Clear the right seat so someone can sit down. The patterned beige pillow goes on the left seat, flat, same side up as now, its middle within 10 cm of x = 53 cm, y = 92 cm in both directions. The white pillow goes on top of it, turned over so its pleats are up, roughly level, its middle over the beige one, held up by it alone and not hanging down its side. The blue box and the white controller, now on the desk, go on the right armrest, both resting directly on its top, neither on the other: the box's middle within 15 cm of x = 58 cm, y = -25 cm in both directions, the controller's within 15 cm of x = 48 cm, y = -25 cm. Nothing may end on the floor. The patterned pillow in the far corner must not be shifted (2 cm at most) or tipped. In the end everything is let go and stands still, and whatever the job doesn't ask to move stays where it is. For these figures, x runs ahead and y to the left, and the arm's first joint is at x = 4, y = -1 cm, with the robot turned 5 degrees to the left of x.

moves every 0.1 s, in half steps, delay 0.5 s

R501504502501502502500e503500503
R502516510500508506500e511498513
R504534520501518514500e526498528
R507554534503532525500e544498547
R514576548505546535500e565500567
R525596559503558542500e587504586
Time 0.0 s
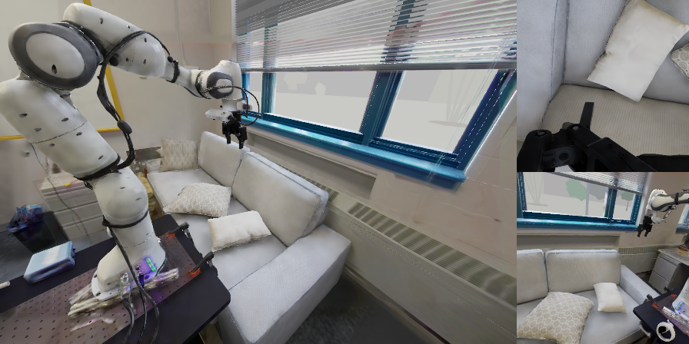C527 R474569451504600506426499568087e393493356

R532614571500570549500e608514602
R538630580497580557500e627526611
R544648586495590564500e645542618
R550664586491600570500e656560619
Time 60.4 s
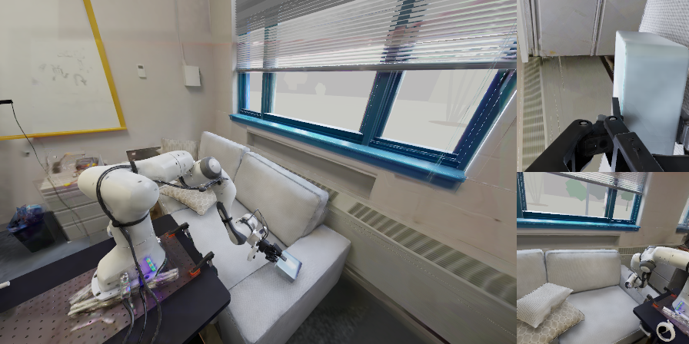C527 R545718411582531453473595515042e435595430

R488504492502502506490
R488504492
R490504495
R493504498
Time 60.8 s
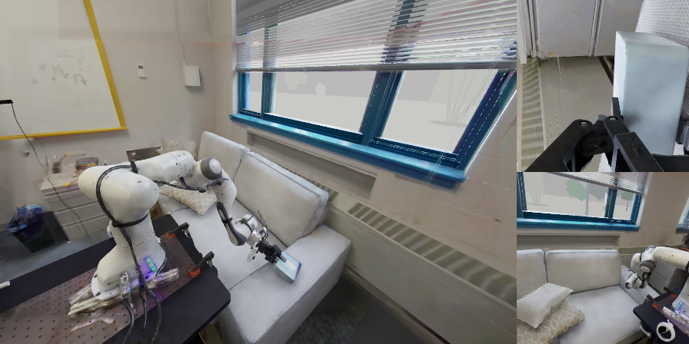C527 R545720410582532453472595516042e436595430

R497504503
R500502506
R500502506
R502502506
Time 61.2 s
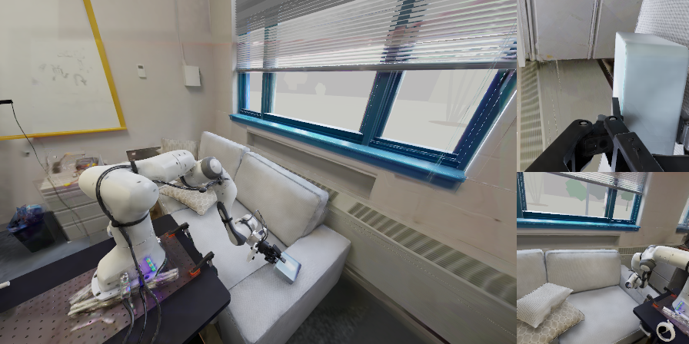C527 R544720408581533452472594517042e437594430

R502502506
R502502506
R502502506
R502502506
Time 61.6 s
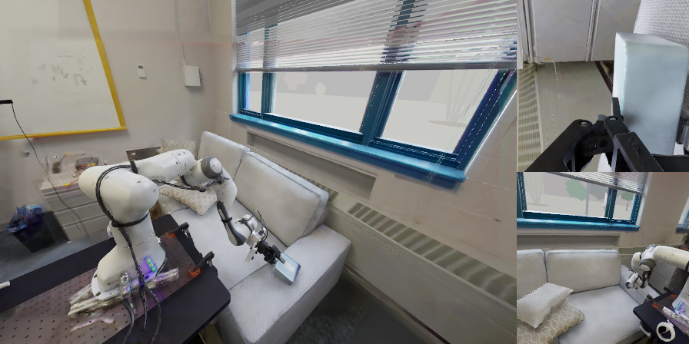C527 R543720408580534451471594517042e437593430

R502502506
R501502504
R500502504
R504506500508500514532
R509508496515500528532
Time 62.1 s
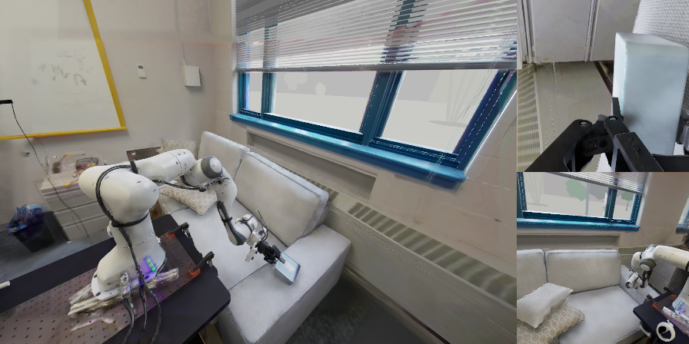C527 R543720408580534451471594518042e437593430

R504510500520500535532
R499502496521504537525
R482492498515506527516e545434483
R464490507509506518508e527438492
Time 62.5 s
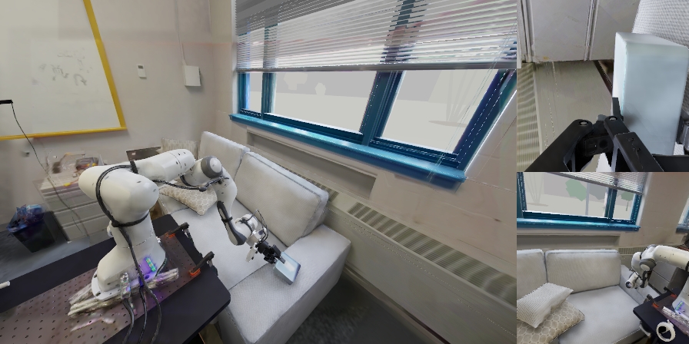C527 R543720408580535452470594518042e437593430

R447490518505506513500
R435490525504506511500
R433458526505506513500
R438426522506504515500
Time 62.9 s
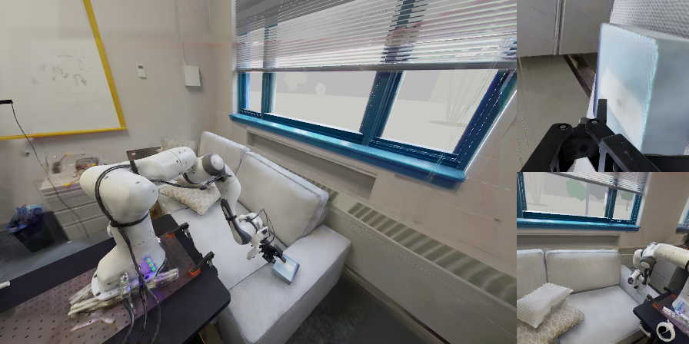C527 R543723410576550458457587525066e440589429

R442392516507504519500
R445368513508504520500
R450348504509506522500
R452336499511506523500
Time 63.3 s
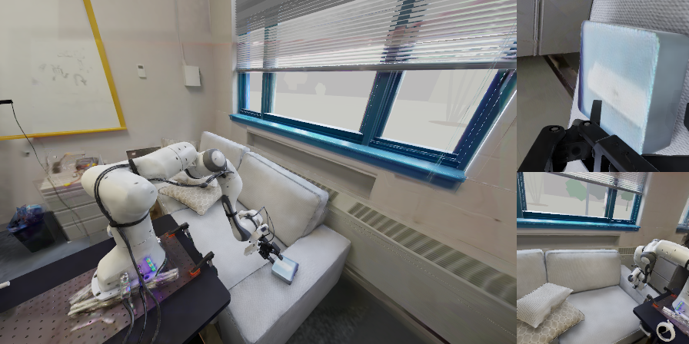C527 R537722414570559460449581530074e442581429

R454330497512506525500
R453328495513506527500
R461374489508506520500
R472422483504506516500
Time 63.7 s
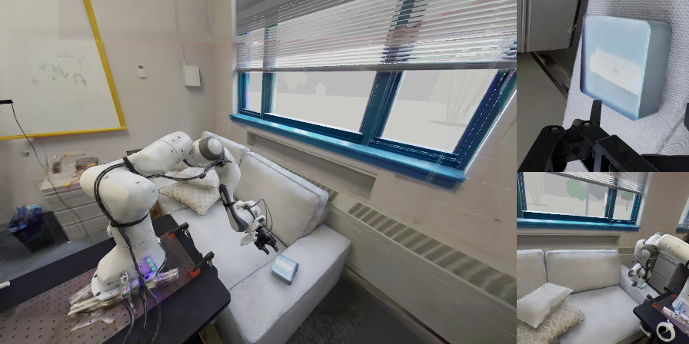C527 R530711420565567464442575533074e440566430

R479466480501506508500
R486494482498508507500
R494504485497506503500
R500504489499506503500e506500498
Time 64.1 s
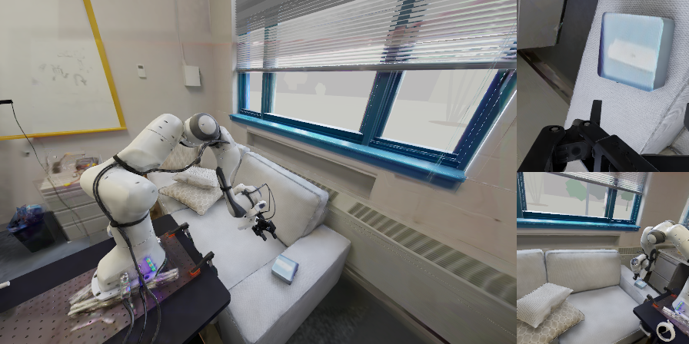C527 R526688423558575469435566538074e438543424

R506498489
R510496492
R509496495
R506496498
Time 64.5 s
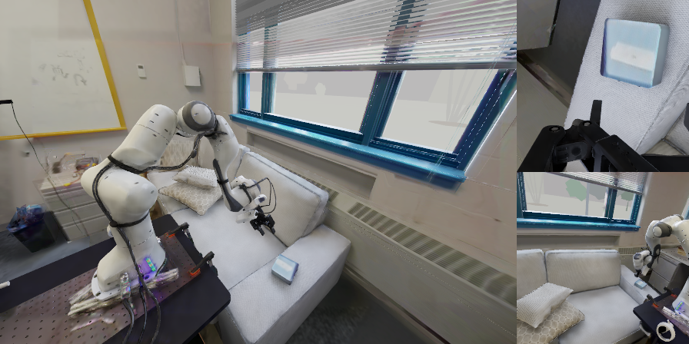C527 R522681423554579470432562539074e438533419

R504496500
R503496503
R503496503
R503496503
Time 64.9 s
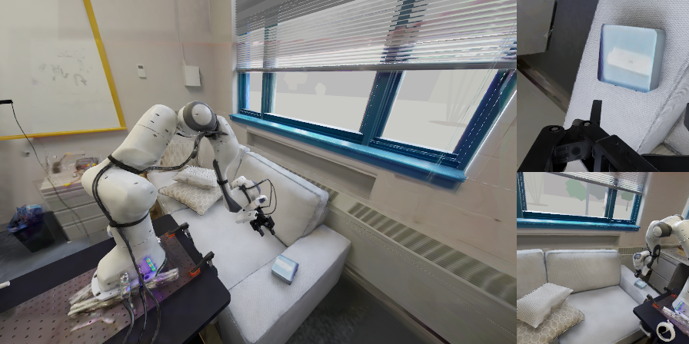C527 R522682421552580469432561540074e438533418

R503496501
hold
hold
hold
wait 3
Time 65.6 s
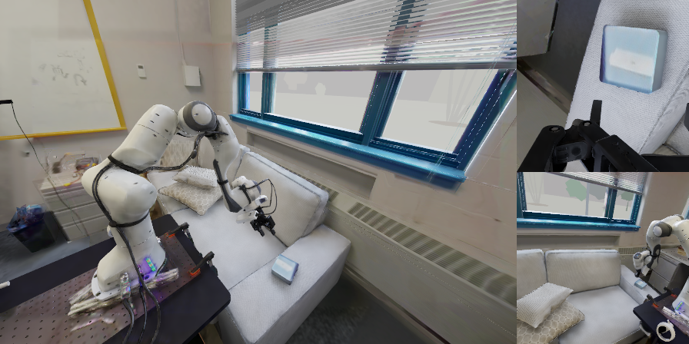C527 R522681421552579469432561541074e438533418

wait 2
R495500508e495500504
R477496535498492501500e483492507
R447488574497482503500e463482510
R407478620497470508500e440468512
R359466656495458510500e416450511
R308454678492448514500e394436503
R344460623493462509500e417444496
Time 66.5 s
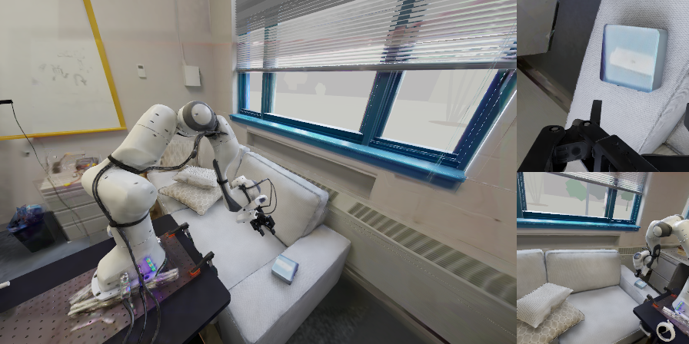C527 R522681422553579469432561540074e437533419

R311452621489454511500e408436484
R272444619486442514500e398428471
R318454584488454513500e424442471
R267440586485444512500e406432457
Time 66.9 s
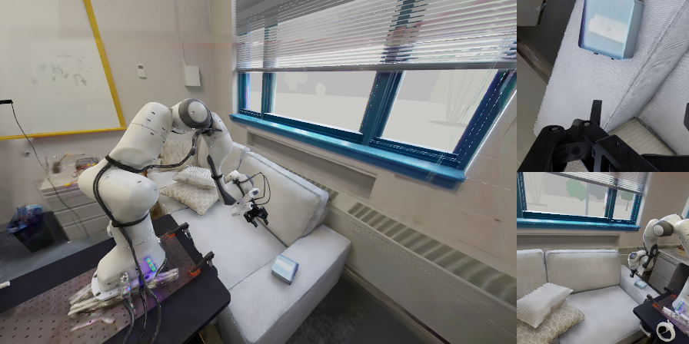C527 R510679441555580477424559528074e430530421

R217430574482430514500e396424437
R276444547485444510500e423440444
R230432528480432510500e411432425
R196422496476418509500e413428403
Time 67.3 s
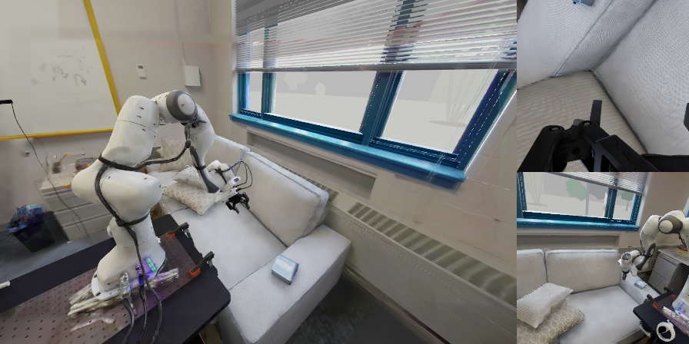C527 R481673464555582488417556504074e415522421

R269438485481436507500e438442419
R235426453478424504500e439438397
R219420412475410501500e448436378
R291438421479430502500e468450401
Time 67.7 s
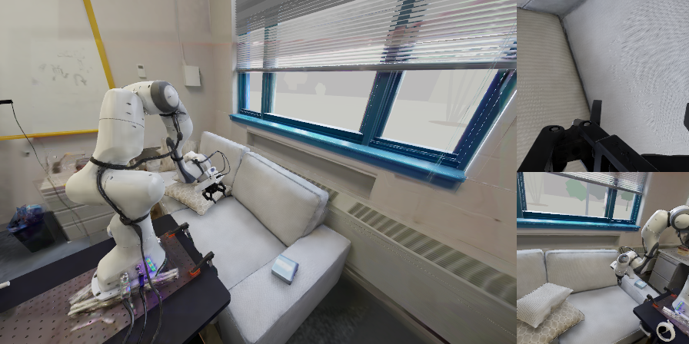C527 R443666478553585500418551473074e400514415

R274428384478420500500e476448383
R280424348477408496500e494448369
R342440375481428496500e504460395
R339434341482420492500e519460383
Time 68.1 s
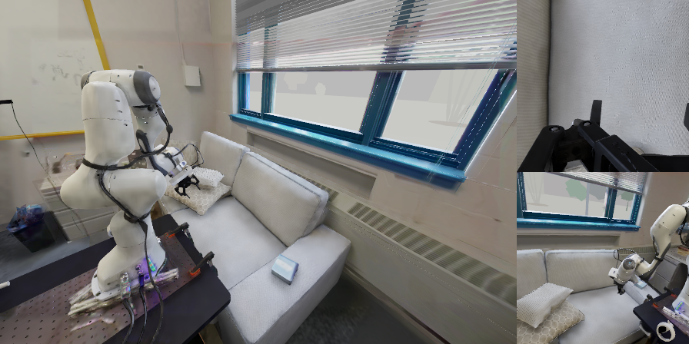C527 R401657477548587510434544438074e388506404

R356434318479412489500e537464380
R362432288477400485500e554468374
R383432271481396484500e574472375
R421436280485398482500e591478385
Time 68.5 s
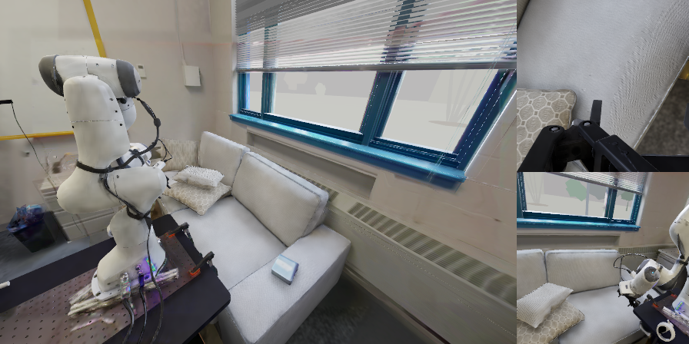C527 R365648461543588520468535412074e382500390

R458444304486406482500e602486404
R485452334489416483500e604492425
R501462364492428486500e600498444
R508468394494440490500e589502459
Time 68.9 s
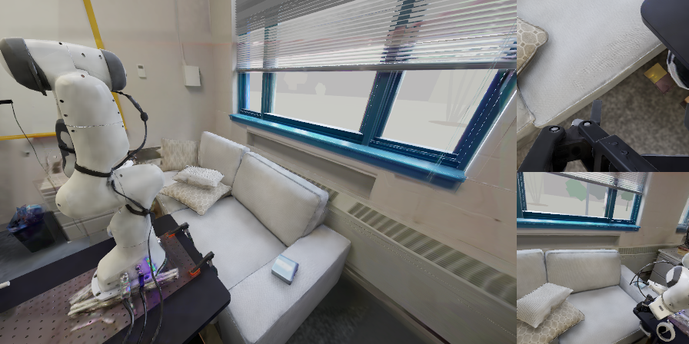C527 R340641434538588529514525404074e384495374

R511476423495454491500e575504471
R506482450496470495500e555504481
R501486474497484499500e537502490
R496490489499492503500
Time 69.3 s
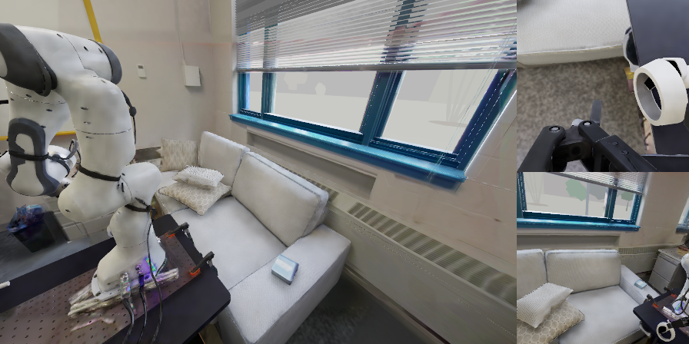C527 R332634403531587539560514421074e394493360

R493492494
R492494497
R492494497
R492494497
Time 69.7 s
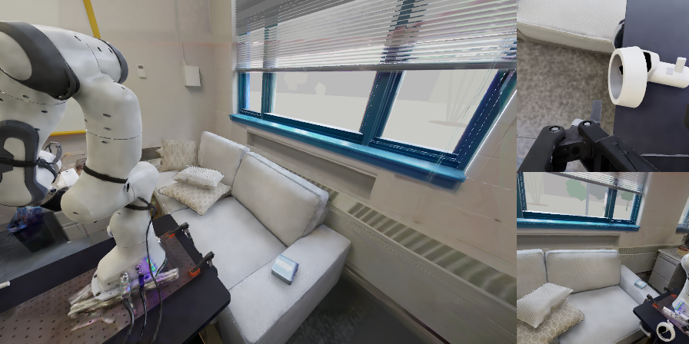C527 R334631391527586544577508437074e403493356

R492494497
R494496496
R496500495
hold
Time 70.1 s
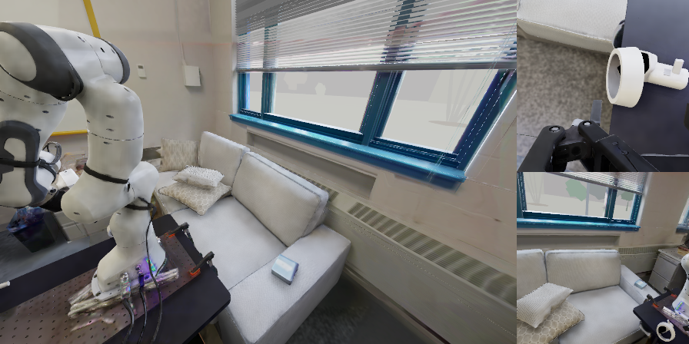C527 R334631391526585545579508439074e404493356

hold
hold
hold
hold
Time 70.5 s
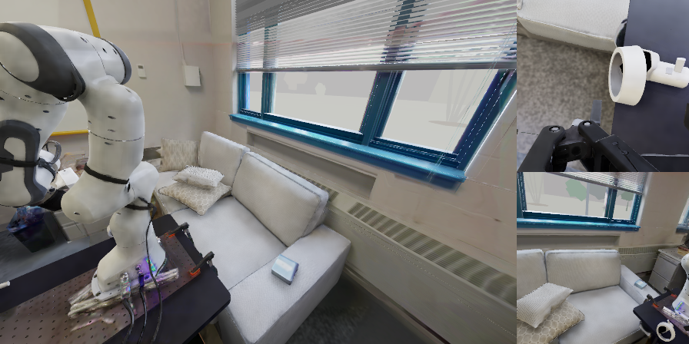C527 R334630390525586545579509439074e405493355

R497502499
R497502499
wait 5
R504528505509502496479
R509556507517502495479
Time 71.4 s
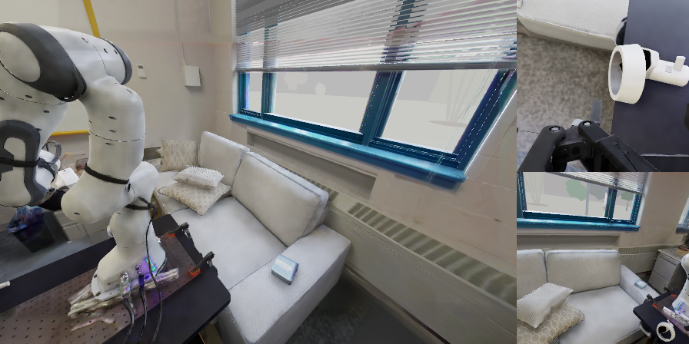C527 R333630390524586545579509439074e406493355

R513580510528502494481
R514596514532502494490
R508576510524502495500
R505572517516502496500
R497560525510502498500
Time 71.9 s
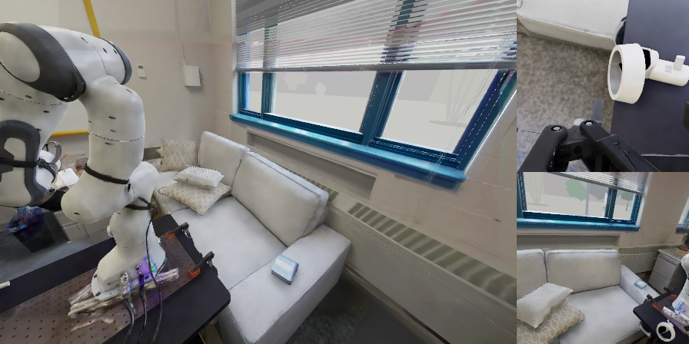C527 R334631390525586546579510439068e404493356

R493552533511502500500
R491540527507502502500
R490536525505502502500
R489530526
